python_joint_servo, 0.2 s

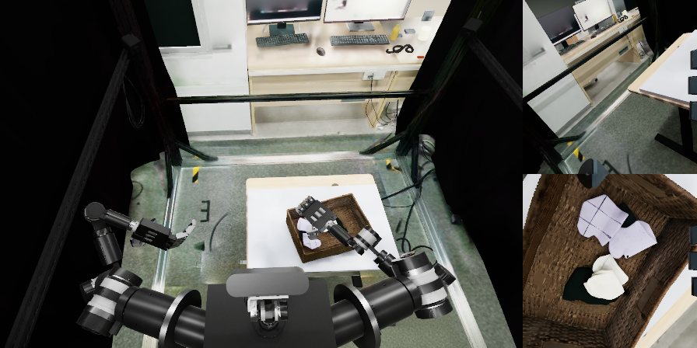R joints 104 -45 -116 -97 17 23 5, 430 -238 182, -8 -31 -95, -100 7 7, 114, tips -112 -40 144, -161 -173 131, -136 -195 131, -109 -214 123. L joints -82 -43 -144 93 -99 -135 -27, 418 442 326, 93 1 -37, 1 -100 1, 114, tips -112 41 144, -161 174 130, -136 196 129, -109 215 122. Camera -166 4 1509, 57 0 -82, -3 -100 -2
right.servo_j([1.808, -0.784, -2.019, -1.695, 0.299, 0.407, 0.089])
right.gripper.move(0.114)
right.move_thumb(-0.112, -0.040, 0.144)
right.move_index(-0.161, -0.173, 0.131)
right.move_middle(-0.136, -0.195, 0.131)
right.move_ring(-0.109, -0.214, 0.123)
left.servo_j([-1.439, -0.754, -2.506, 1.615, -1.720, -2.360, -0.479])
left.gripper.move(0.114)
left.move_thumb(-0.112, 0.041, 0.144)
left.move_index(-0.161, 0.174, 0.130)
left.move_middle(-0.136, 0.196, 0.129)
left.move_ring(-0.109, 0.215, 0.122)

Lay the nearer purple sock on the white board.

right.servo_j([1.775, -0.806, -2.011, -1.648, 0.228, 0.320, 0.082])
right.gripper.move(0.081)
right.move_thumb(-0.111, -0.052, 0.139)
right.move_index(-0.135, -0.143, 0.138)
right.move_middle(-0.110, -0.164, 0.138)
right.move_ring(-0.085, -0.183, 0.131)
left.move_index(-0.160, 0.174, 0.130)
left.move_middle(-0.135, 0.196, 0.130)
